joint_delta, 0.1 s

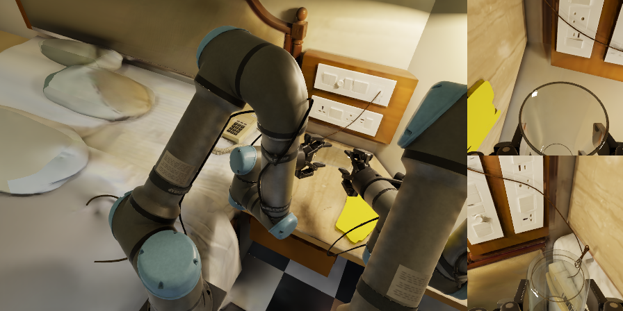R joints 87 -49 134 -245 -51 89, 558 22 393, 77 57 -28, -35 0 -94, 55. L joints 66 -50 136 -249 -104 -98, 559 85 392, 77 -57 -28, 34 0 94, 65. Camera -211 -3 1047, 65 35 -68, 48 -88 0

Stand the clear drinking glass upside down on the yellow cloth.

R500500500500500500460 L502497506496498501523
